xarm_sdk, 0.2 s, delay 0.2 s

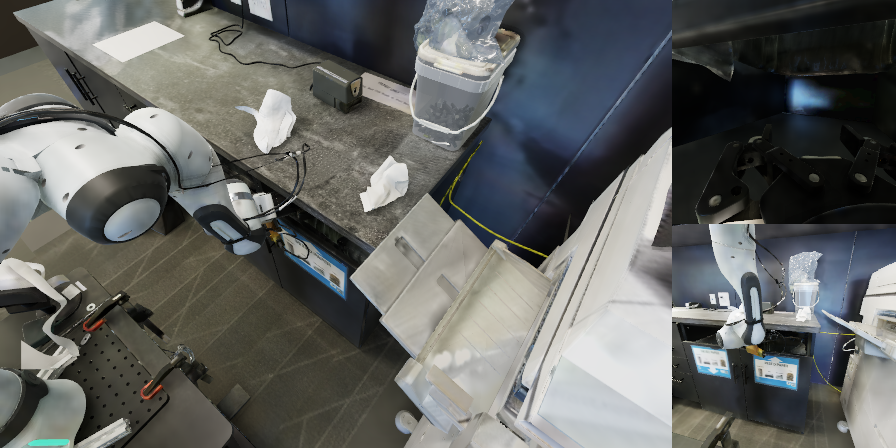R 771 6 -104, 91 -38 -19, 38 92 -3, 89. Camera 290 -459 636, 46 39 -80, 65 -76 0
arm.set_servo_cartesian([770.7, 6.5, -103.5, -169.7, 79.1, 167.7])
arm.set_gripper_position(850)

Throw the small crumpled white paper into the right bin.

arm.set_servo_cartesian([771.1, 10.2, -112.1, -170.6, 77.9, 167.9])
